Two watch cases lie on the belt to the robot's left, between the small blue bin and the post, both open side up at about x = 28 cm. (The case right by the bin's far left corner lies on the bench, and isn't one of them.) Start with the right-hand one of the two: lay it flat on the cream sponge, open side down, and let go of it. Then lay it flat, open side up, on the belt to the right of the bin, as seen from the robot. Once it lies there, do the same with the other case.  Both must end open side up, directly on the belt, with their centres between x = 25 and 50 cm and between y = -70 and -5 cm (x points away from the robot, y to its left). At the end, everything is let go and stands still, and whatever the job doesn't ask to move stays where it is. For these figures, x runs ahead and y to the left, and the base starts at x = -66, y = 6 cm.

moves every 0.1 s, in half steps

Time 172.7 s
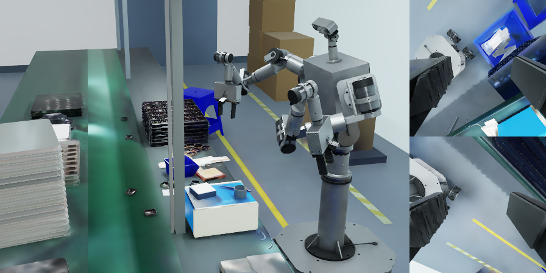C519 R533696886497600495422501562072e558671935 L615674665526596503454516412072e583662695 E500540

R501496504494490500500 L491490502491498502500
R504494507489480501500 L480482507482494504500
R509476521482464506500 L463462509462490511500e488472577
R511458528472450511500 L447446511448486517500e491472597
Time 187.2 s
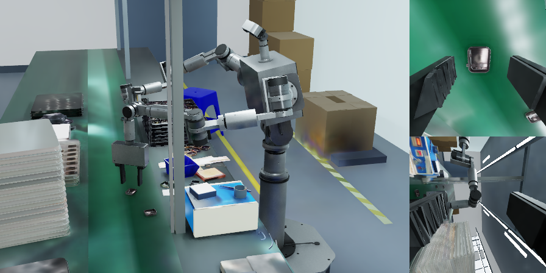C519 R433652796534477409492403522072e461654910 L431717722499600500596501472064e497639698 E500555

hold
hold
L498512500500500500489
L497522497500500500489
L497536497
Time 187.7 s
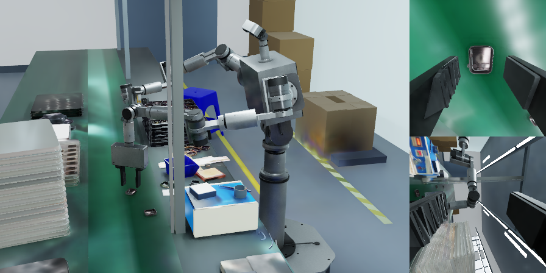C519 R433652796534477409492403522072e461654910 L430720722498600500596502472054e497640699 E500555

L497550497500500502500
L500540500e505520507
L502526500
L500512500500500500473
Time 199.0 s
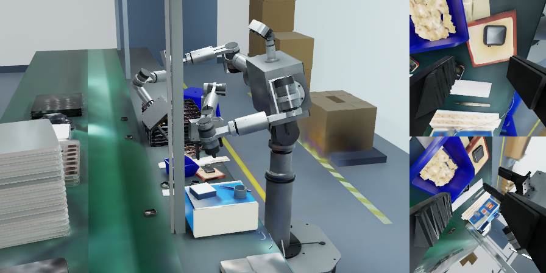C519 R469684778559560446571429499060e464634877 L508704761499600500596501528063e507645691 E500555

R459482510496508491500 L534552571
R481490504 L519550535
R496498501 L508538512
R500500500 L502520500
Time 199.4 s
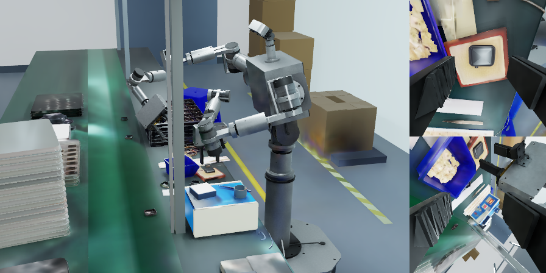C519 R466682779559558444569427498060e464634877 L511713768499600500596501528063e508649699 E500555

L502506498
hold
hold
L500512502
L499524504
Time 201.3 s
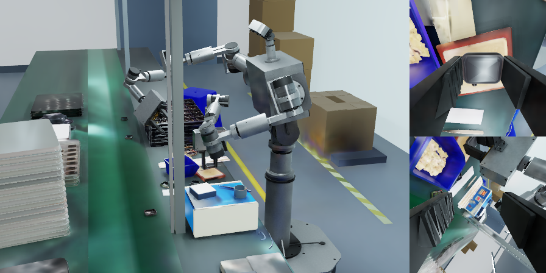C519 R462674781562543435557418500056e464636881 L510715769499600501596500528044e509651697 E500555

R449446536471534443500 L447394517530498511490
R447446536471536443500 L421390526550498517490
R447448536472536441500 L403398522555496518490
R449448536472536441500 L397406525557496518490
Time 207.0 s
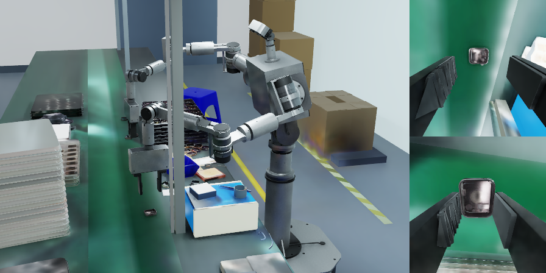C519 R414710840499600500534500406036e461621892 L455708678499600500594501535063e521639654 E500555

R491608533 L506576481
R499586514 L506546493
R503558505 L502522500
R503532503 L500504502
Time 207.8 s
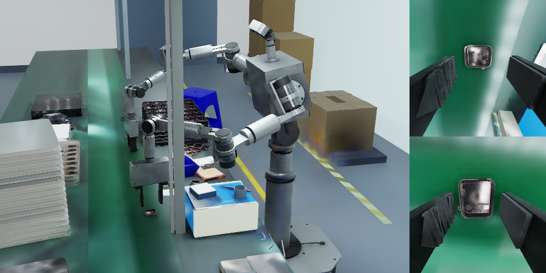C519 R413726843500600501534501406052e461630891 L456716677500600500594500535063e522643654 E500555

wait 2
R500488500 L498512502
R500474500 L496524501
R500448498 L496540501498502500500
R500428500 L496552501498504500500
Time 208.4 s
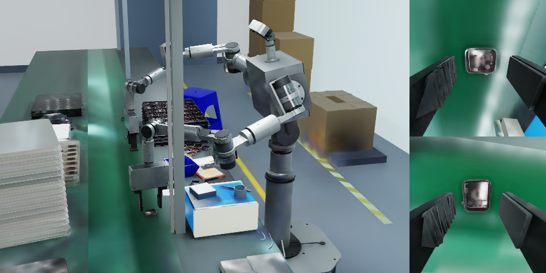C519 R414719844500600501534501406052e461627892 L455722677499600499594501534063e522645655 E500555

R496440499 L500542502
R496460499 L502526500
R500482500 L500512500500500500472
R500496500 L500504500500500500472
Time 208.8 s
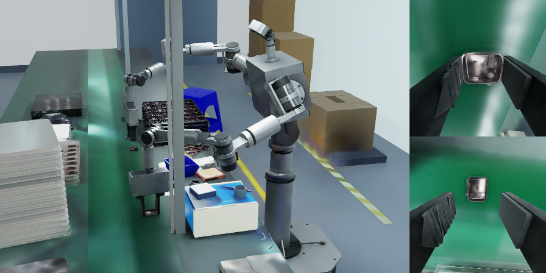C519 R414712843500600501534501406052e461622894 L455727677500600499594501534045e522647657 E500555

L500500502500500500490
L500500502500500500491
L500500500500500500491
hold
R506488491 L500486500
R510476482497500497500 L500470500
R521454461473498490500 L497434516502500500490
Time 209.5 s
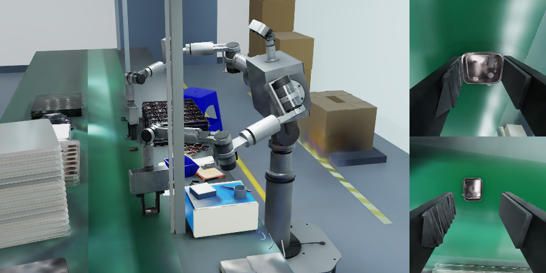C519 R416708840502600496534496406052e461621896 L455723677500600499594500533044e522646656 E500555

R530436445452500484500 L494406529505500503490
R528428447441502479500 L487400569521500509490
R530428447433500477500 L484404601534500513490
R529428449432502475500 L485414617540500515490
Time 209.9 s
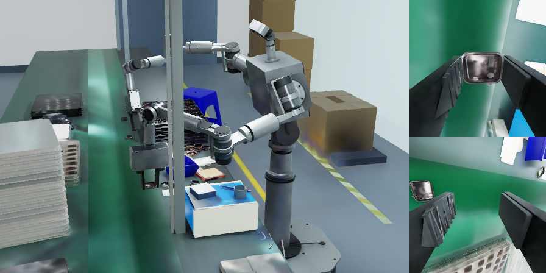C519 R423693826518586452530449419052e461621910 L453703694494598517594500534044e521641654 E500555

R529428449432502473500 L486424624544500516490
R530430447430502475500 L485428626545502518490
R529430449430502475500 L488430624546500516490
R531432451432500473500 L489430627544500515490
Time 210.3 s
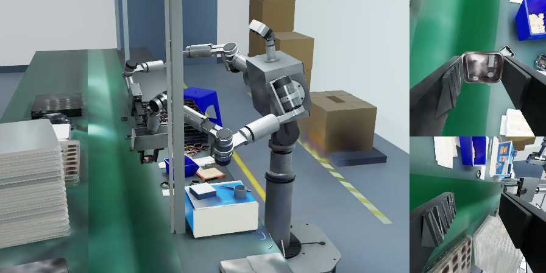C519 R429676815530545416517411458052e464631918 L449687721481586548594501534044e522644654 E500555

R529432449432500473500 L489430627544500515490
R530430447432500473500 L490430625546502516490
R532430447432500473500 L488430624546502516490
R532430445443502478500 L490432625544500513490
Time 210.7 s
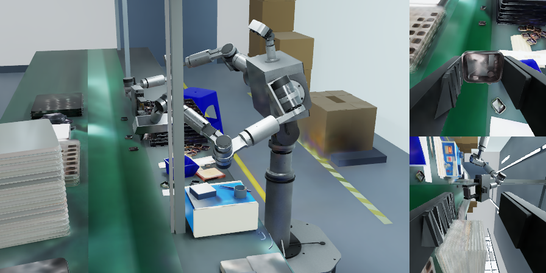C519 R436661803534493406498400507052e467647914 L445672748472562574594502534044e522652658 E500555

R532430443455502482500 L492430625544500513490
R525448460475500491500 L492430625544500515490
R516468475495498497500 L490430625544500515490
R508486490 L492440613532502511490
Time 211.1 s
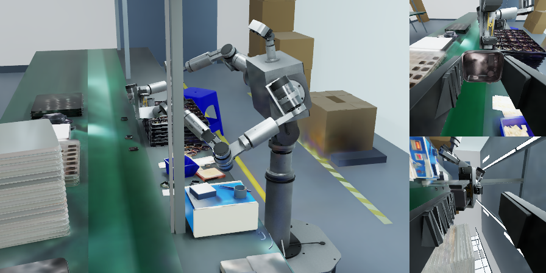C519 R440651795533477409492403522052e468653910 L443657775467532589594501535044e521660669 E500555

R502496498 L495446601519502506490
L495460571510500502490
L497476542
L498490518
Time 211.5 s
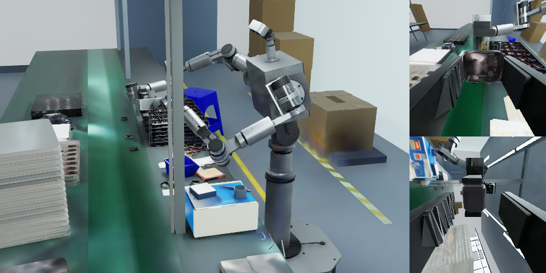C519 R440650795533477409493403522052e468652909 L442650788467525591594501534044e517661677 E500555

L501496506
hold
hold
R502496480
R505492458
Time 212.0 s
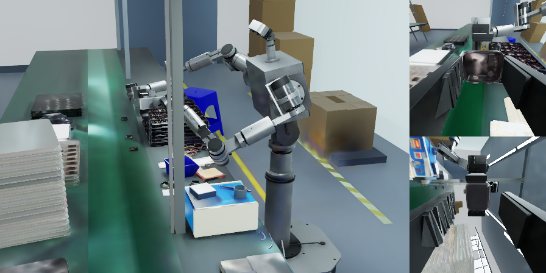C519 R440650793533477408493403522052e468652909 L442649788467525591594501534044e516660678 E500555

R510490455
R513490460
R508494479498500500474
R503498495498500500474
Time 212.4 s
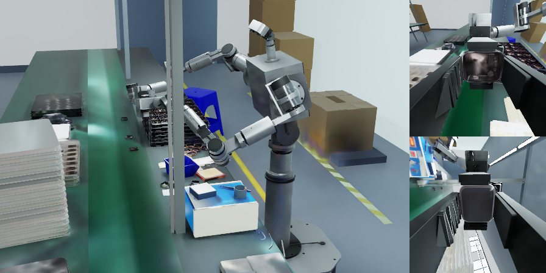C519 R442649786533476409492403522036e467653904 L442649788467525591594501534044e516660678 E500555

R500500500500500500490
R500500500500500502491
R500500500500500500491
hold
L500500500500500500519
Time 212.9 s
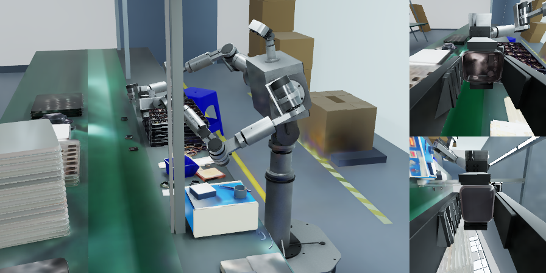C519 R442649786533476409492403522036e467653904 L442649788467525591594501534050e516660678 E500555

L500500500500500502519
L500500500500500502506
L500498500
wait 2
L505498487
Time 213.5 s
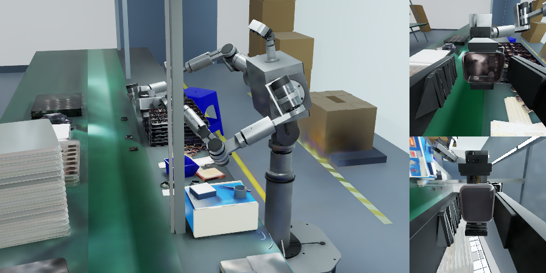C519 R442649786533476409492403522036e467653904 L442649788466525591594501534063e517660677 E500555

L509494475
R511508496 L520494445497500497500
R522516492 L531494419493500496500
R550536486507492514490 L545520401469500491500
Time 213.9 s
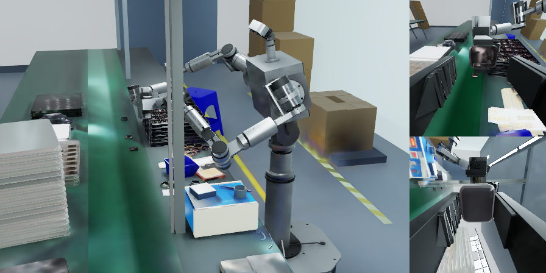C519 R446652785534478409494402521036e468653904 L448650775468532589594501534063e520658668 E500555

R570552480513484525490 L557550395448502485500
R570550480520476541490 L557566402440502483500
R565546483526468552490 L559578412439502481500
R563542483529466557490 L560582417437502481500
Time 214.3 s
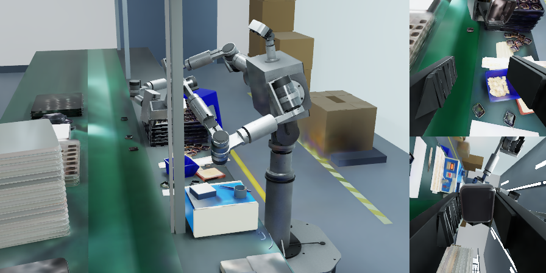C519 R461663782554508416523403506036e465646899 L461665755477572566595501532063e519645658 E500555

R561542482529466557490 L560582419436502482500
R561542482527464557490 L560582419438504483500
R559542482527466557490 L560584419439504481500
R561542482529466557490 L560584419439502481500
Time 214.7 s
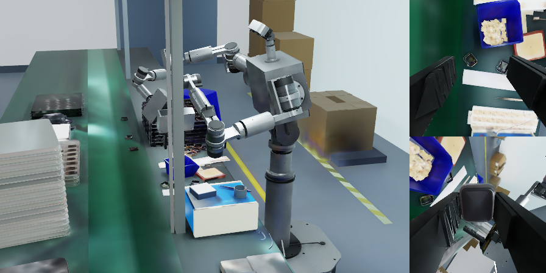C519 R472672779561544435557418498036e462635889 L474682738490595531595501530063e516638660 E500555

R561542484529464557490 L562584421439502481500
R561542482527464557490 L555574432462502488500
R561542482527464557490 L547564442483502494500
R561542482529464557490 L532546456493500496500
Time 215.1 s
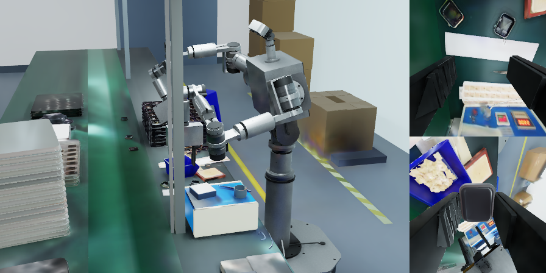C519 R486684775545583467589454504036e466621870 L486699723500600501596500528063e515639661 E500555

R559542482528464559490 L520528474
R559542482527464559490 L509512488
R561542482527464557490 L503502495
R570560480523472546490
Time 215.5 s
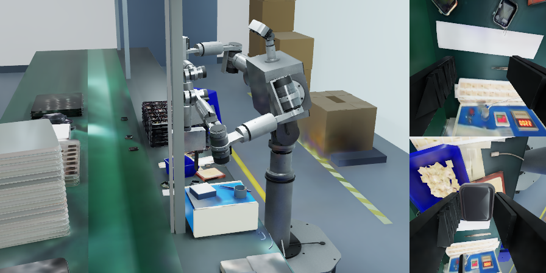C519 R498693772510599493597491522036e479615847 L488701720501600500596499528063e518641659 E500555

R579578476517478534490
R567600483511488517490
R554612487503496505490
R526596495
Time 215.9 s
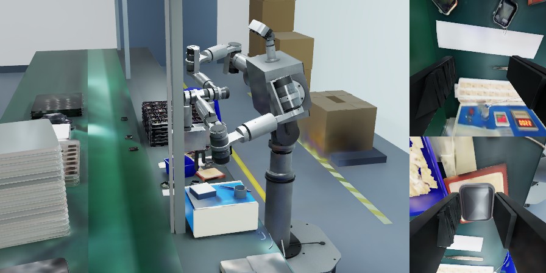C519 R510714768499600500596501529036e491623835 L488701720500600500596500528063e518641658 E500555

R512574501
R503548503 Le501512504
R502526500 Le501512504
R500512500500500498517
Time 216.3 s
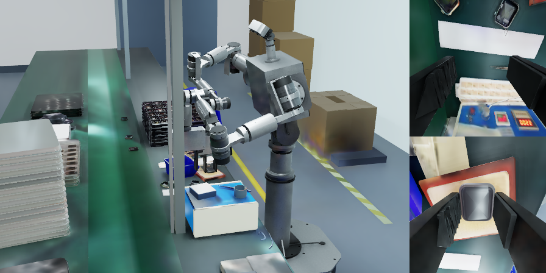C519 R511723768499600500596501529036e493629834 L488701720500600500596500529063e518642659 E500555

R500504500500500498517e497516503
R500500500500500500506e497512503
hold
hold
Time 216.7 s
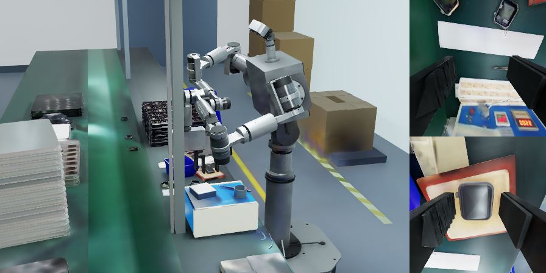C519 R511723768499600500596501529052e493630834 L488701720500600500596500529063e518642659 E500555

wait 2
R500486500
R500470500
R485438501498502498500
R472412504497504495500
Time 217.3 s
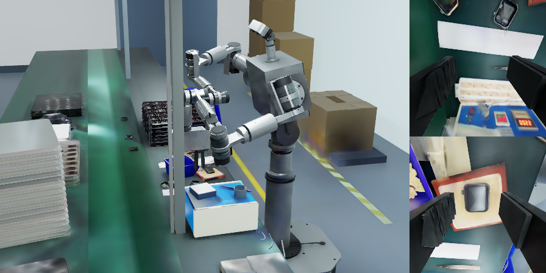C519 R509714769501600500596499529052e489626837 L488701720500600500596500529063e518642659 E500555

R445412509483518472500 L507502516
R423422514474530451500 L515502528
R399434521473536445500 L530502562
R399442521471536443500 L542504589
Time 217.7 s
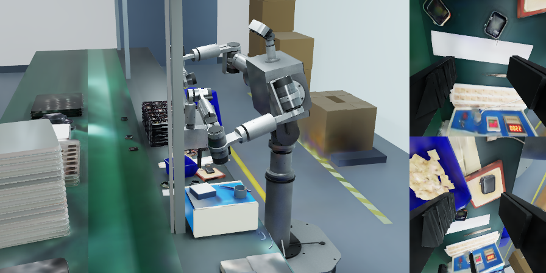C519 R497699771528594483595474515052e473623855 L491701726500600500595500530063e516643663 E500555

R398448525470538440500 L553506614
R398446525470538440500 L559506625498502502500
R401450522474534447500 L561508628e472522623
R408452519478530452500 L559508625e482520623
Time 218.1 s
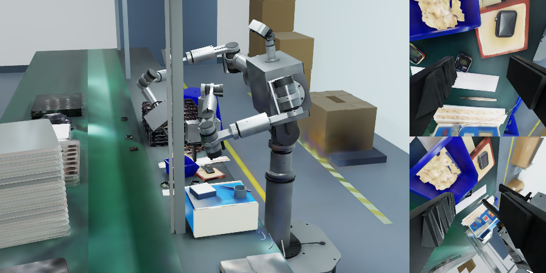C519 R473686776557565450575434500052e464632875 L505703756499600500596501529063e509647687 E500555

R435466515488518471500 L547530596
R461482510496508489500 L533548568
R481492504 L519548535
R496496499 L508540512
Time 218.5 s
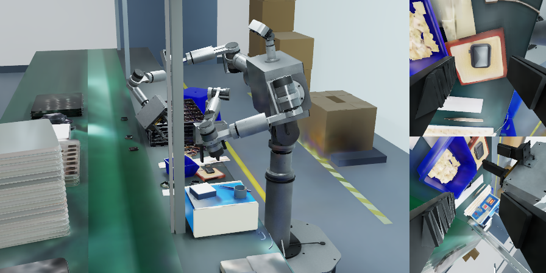C519 R466683779559558444569427498052e465633876 L511711768499600500596501528063e509652700 E500555

L502522500
L502506498
hold
hold
